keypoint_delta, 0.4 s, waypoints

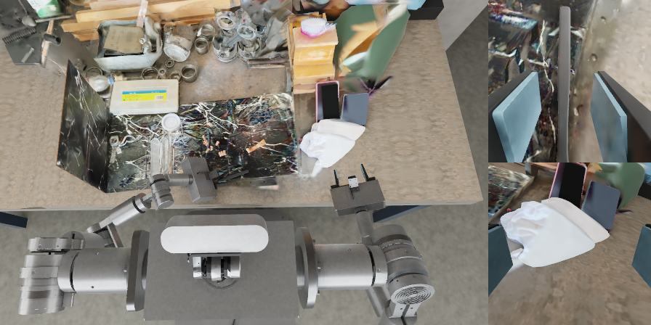R 360 1071 325, -2 37 93, 95 -29 14, 82. L -92 1173 331, 64 74 22, 33 0 -94, 34. Camera 1207, 0 95 32, 100 0 0

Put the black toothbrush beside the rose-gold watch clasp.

L503502504497500503500500495
